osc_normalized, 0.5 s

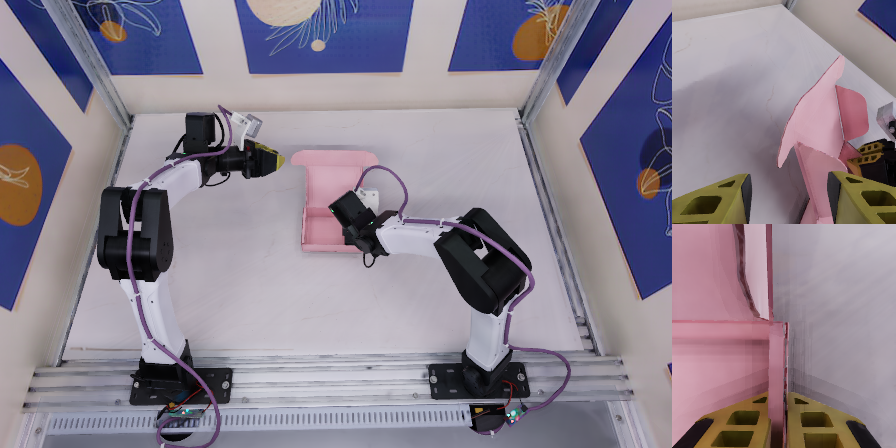R 362 -84 24, 60 -3 -80, -3 -100 2, 6. L 480 118 154, 31 -89 -34, -76 -45 48, 42. Camera -179 -11 955, 51 -1 -86, -2 -100 0

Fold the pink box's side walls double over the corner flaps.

[0.000, 0.000, 0.000, 0.000, 0.000, 0.000, 1.00, -0.001, 0.000, 0.003, 0.002, 0.008, 0.008, 0.11]
